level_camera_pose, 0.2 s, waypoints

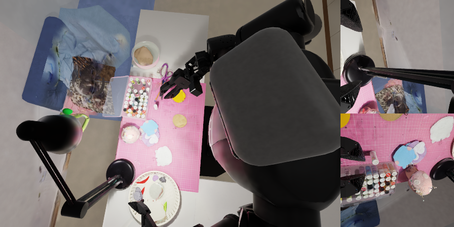R -35 758 237, -65 67 -36, -76 -62 22, 25. L -176 644 -256, -76 58 29, 36 0 93, 92. Camera 882, 0 98 19, 100 0 0
R491690309435567464424438522025 L456661186424558529536500593092

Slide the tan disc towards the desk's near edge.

R492691306436568463424437517019
